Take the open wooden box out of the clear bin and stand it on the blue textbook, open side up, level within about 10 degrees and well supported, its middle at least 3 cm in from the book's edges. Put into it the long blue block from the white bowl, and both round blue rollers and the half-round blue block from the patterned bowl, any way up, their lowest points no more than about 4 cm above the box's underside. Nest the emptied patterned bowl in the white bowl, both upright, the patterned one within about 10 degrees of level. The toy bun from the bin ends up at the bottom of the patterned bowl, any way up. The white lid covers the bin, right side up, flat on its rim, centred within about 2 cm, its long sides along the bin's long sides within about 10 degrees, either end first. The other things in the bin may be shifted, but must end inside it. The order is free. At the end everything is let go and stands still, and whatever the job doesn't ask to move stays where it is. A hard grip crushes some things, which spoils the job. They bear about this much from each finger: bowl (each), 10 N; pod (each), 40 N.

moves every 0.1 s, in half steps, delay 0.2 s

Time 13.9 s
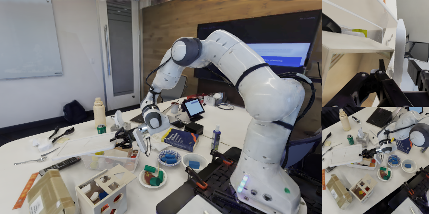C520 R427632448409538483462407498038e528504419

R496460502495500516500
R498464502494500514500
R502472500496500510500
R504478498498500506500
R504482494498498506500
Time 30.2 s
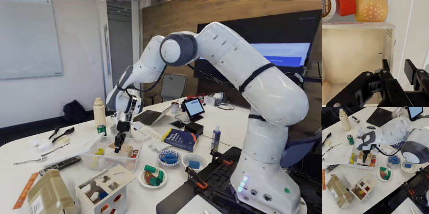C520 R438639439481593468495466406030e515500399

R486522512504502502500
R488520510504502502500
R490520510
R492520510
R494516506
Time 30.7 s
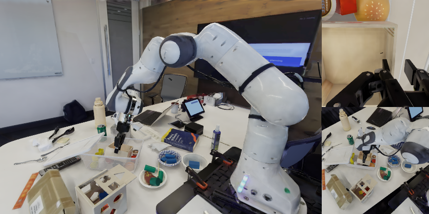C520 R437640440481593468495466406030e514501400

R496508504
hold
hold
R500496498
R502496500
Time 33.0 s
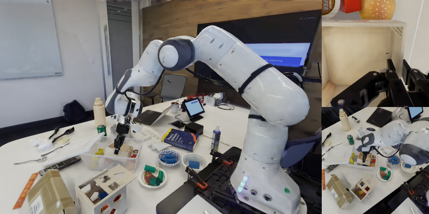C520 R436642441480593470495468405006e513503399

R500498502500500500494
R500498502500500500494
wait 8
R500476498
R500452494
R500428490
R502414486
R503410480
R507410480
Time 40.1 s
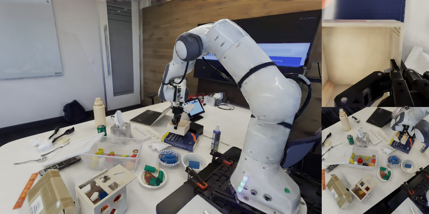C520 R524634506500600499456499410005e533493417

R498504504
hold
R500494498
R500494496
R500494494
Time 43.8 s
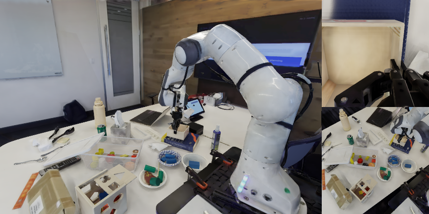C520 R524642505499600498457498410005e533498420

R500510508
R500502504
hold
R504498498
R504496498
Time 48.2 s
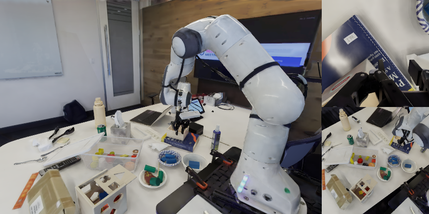C520 R530636490499600498409498459042e528489409

R515496468506552498500
R515496468508552498500
R515496468508552498500
R515496468508554498500
R513496468508554498500
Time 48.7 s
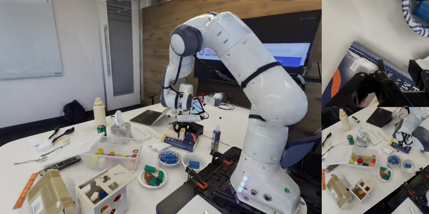C520 R533637482500600499400500492042e526487404

R513494470510554496500
R513494470510552496500
R513494472510552496500
R511496472512552496500
R513496472512552496500
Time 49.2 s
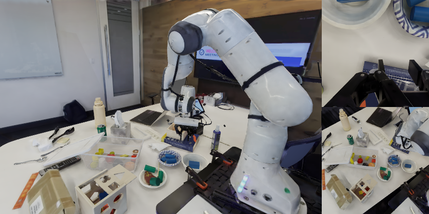C520 R536638474503600502404502527042e524486399

R511496472512552496500
R511494472512552496500
R511494474512552496500
R511494474512552494500
R511496476512552494500
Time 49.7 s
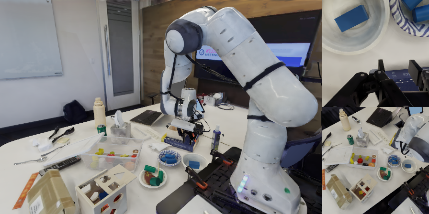C520 R539638466507600505419503559042e521485393

R511496476514552494500
R511498478514552494500
R513500478514550492500
R513502480514550492500
R513502482516550489500
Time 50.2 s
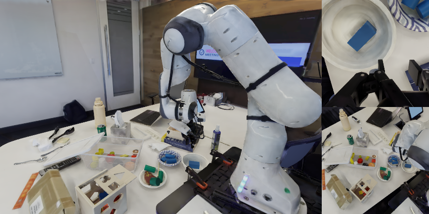C520 R542638458512599506444502583042e518485386

R515504482516550489500
R515506482516550487500
R515506482516550489500
R514506486514548490500
R510506488512542492500
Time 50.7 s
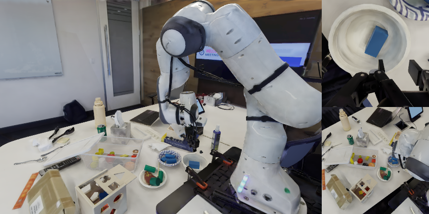C520 R545638450519598507475498597042e515486377

R506508492510536492500
R502506502506522494500
R500506504504518494500
R500506504504518496500
R500506502504520494500
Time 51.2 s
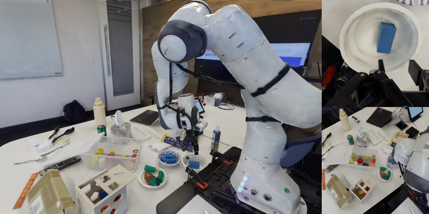C520 R548638444525597507500493600042e512489370

R500506500506520494500
R498506502504516494500
R496506508504508494500
R494504512
R493504516
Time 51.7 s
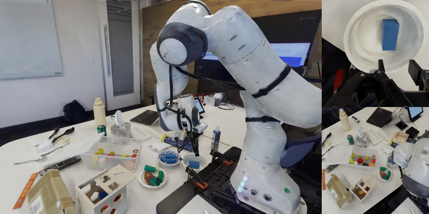C520 R549638442527596506513490599042e511490367

R493504518
R491504518
R491504518
R488506514
R492504510
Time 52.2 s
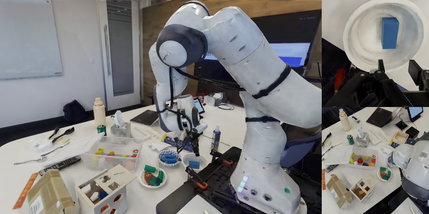C520 R550638442528596506514489598042e510491366

R496504504
hold
hold
hold
hold
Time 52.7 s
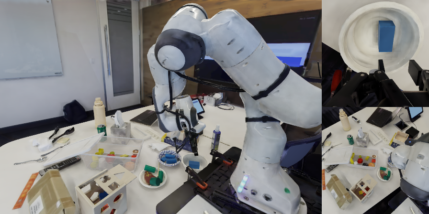C520 R549639444529595507513489599042e509493366

hold
R492522498492500512500
R486544498489500520500
R484566501485500528500
R486574508485500528500
R490558514489498524500
R494552514493498516500
R494550510496498510500
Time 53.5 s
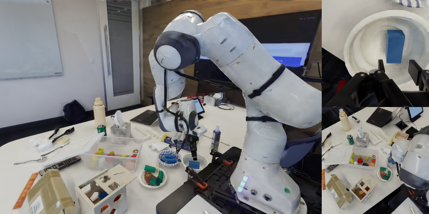C520 R547647442520598500515497599042e509495375

R496548504498496506500
R498540500
R502536502
R504532504
R504530504
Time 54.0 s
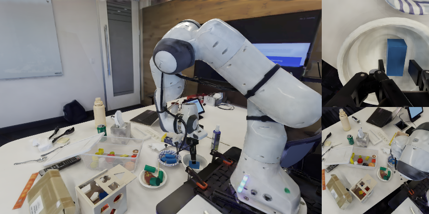C520 R547654443515599498515500599042e509499383

R506528506
R506528506
R506528506
R506524506
R506518506
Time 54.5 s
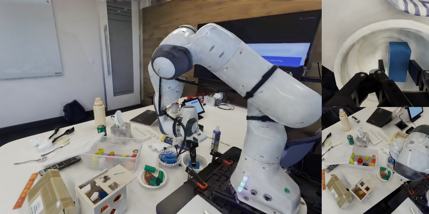C520 R547657443515599497514500599042e507503384

R504512504
R504508504
R502508504
R504506504
R504504504
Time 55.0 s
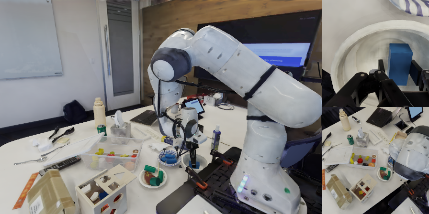C520 R547659443515599497514501599042e507504385

R504500504
hold
hold
hold
hold
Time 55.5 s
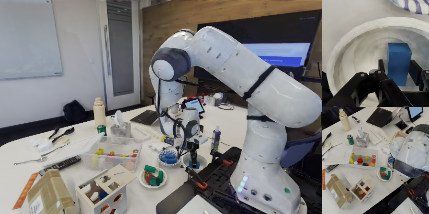C520 R548660444514599498514500599042e507505387

R498498500500500500460
R498498500500500500460
R498498500500502500461
R498498498500502500470
R498498498500502500471
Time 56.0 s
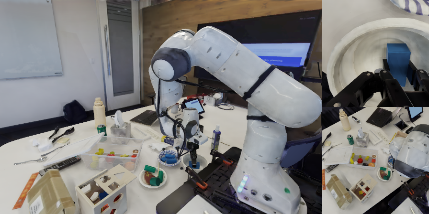C520 R548660444514599498513500599029e507505387

R498498498500502500471
hold
hold
hold
hold
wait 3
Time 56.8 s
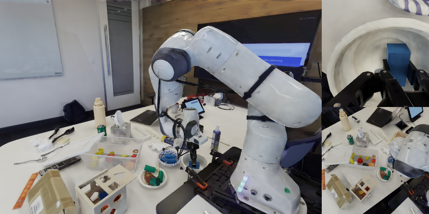C520 R548660444514599498514500599029e507505387

hold
hold
hold
R504498500
R504498500
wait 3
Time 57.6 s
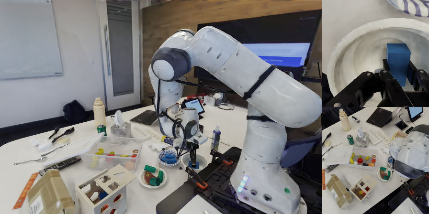C520 R547660444514599498514500599029e507505386

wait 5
R498480500
R496458500
R494432498
R492412496
R486390506502494504490
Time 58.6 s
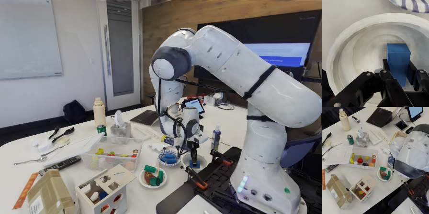C520 R548658444515599498513500599029e508502386

R481376521502488506490
R475396543504478508490
R472424561504470508490
R474454561504470508490
R478472575506464506490
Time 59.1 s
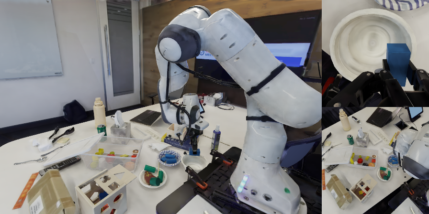C520 R547640450514599501506498600029e514489381

R477480591508460506490
R479486591510464504490
R477484603512462504490
R478482611512460504490
R479486601512462504490
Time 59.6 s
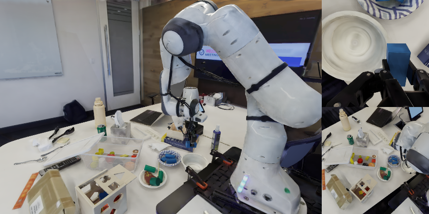C520 R543635460509599506486496599029e517485384

R477486605512462504490
R477488609512458502490
R477492597512462502490
R475494601512462502490
R475498605514460502490
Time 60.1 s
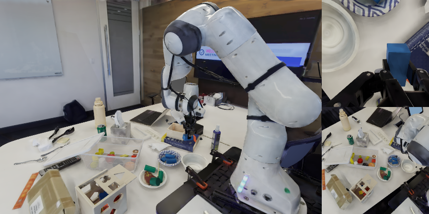C520 R540631476503599512465490593029e520485391

R477500597512464500490
R477502603512462502490
R477506607514458500490
R479510597512462500490
R477514601512462500490
